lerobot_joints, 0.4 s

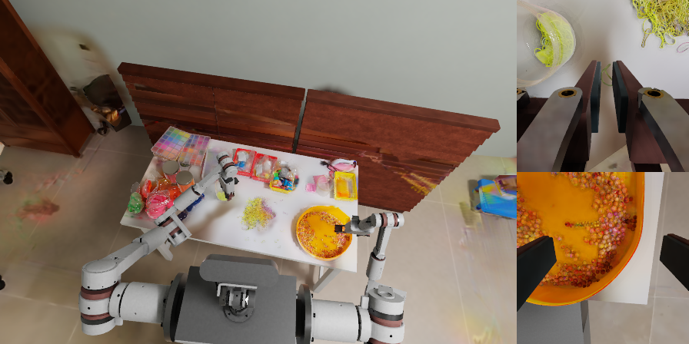R joints 123 -68 -83 -117 28 137 8, 393 -410 137, 23 1 -97, -3 -100 -2, 78. L joints -130 -98 136 -91 -28 122 -4, 520 127 130, 0 0 -100, -80 -61 0, 9. Camera -104 -37 1333, 54 3 -84, 9 -100 3
{"right_j1.pos": 123.2, "right_j2.pos": -68.1, "right_j3.pos": -82.7, "right_j4.pos": -117.0, "right_j5.pos": 27.8, "right_j6.pos": 137.2, "right_j7.pos": 8.3, "right_grip.pos": 100, "left_j1.pos": -130.3, "left_j2.pos": -97.8, "left_j3.pos": 135.5, "left_j4.pos": -90.8, "left_j5.pos": -27.9, "left_j6.pos": 122.3, "left_j7.pos": -4.3, "left_grip.pos": 12}

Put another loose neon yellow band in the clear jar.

{"right_j1.pos": 123.2, "right_j2.pos": -68.1, "right_j3.pos": -82.7, "right_j4.pos": -117.0, "right_j5.pos": 27.8, "right_j6.pos": 137.2, "right_j7.pos": 8.3, "right_grip.pos": 100, "left_j1.pos": -137.8, "left_j2.pos": -95.5, "left_j3.pos": 131.7, "left_j4.pos": -76.3, "left_j5.pos": -29.6, "left_j6.pos": 114.5, "left_j7.pos": 4.7, "left_grip.pos": 0}
